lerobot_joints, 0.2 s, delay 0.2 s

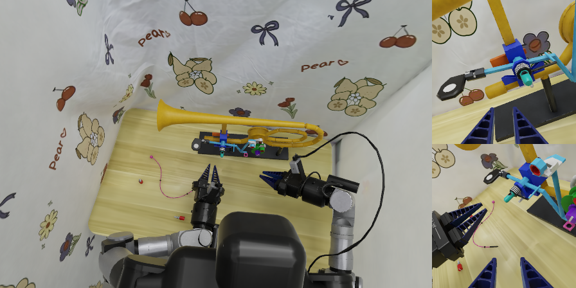R joints -12 -24 -10 -105 -86 76 -124, 396 -106 222, 40 86 -30, 73 -50 -47, 25. L joints -23 34 -71 -106 -68 72 8, 426 86 180, 100 -9 -3, -9 -94 -34, 20. Camera 20 56 1292, 41 2 -91, 7 -100 1
{"right_j1.pos": -12.2, "right_j2.pos": -23.5, "right_j3.pos": -10.3, "right_j4.pos": -105.1, "right_j5.pos": -86.3, "right_j6.pos": 76.4, "right_j7.pos": -123.7, "right_grip.pos": 24, "left_j1.pos": -22.9, "left_j2.pos": 33.5, "left_j3.pos": -70.6, "left_j4.pos": -105.9, "left_j5.pos": -67.8, "left_j6.pos": 72.1, "left_j7.pos": 8.5, "left_grip.pos": 19}

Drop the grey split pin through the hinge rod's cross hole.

{"right_j1.pos": -12.2, "right_j2.pos": -23.5, "right_j3.pos": -10.3, "right_j4.pos": -105.1, "right_j5.pos": -86.3, "right_j6.pos": 76.4, "right_j7.pos": -123.7, "right_grip.pos": 23, "left_j1.pos": -19.4, "left_j2.pos": 49.4, "left_j3.pos": -71.7, "left_j4.pos": -117.2, "left_j5.pos": -68.5, "left_j6.pos": 66.4, "left_j7.pos": 1.1, "left_grip.pos": 19}
